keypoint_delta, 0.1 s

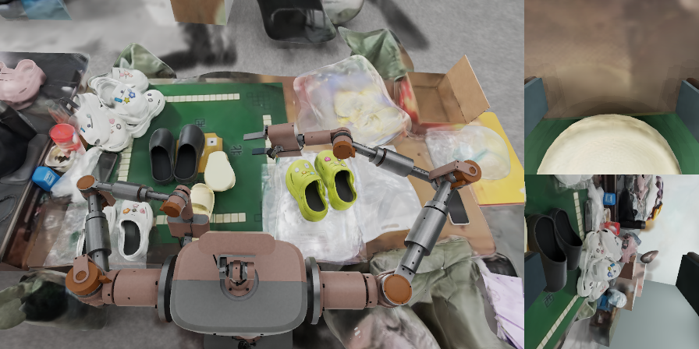R -18 838 590, -95 31 9, -31 -95 0, 78. L -245 1179 356, -2 95 -31, -100 0 7, 77. Camera 1900, 2 87 49, 100 -2 0

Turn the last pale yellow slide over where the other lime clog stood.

R500500500501504500498496499 L501501516496500500505500500
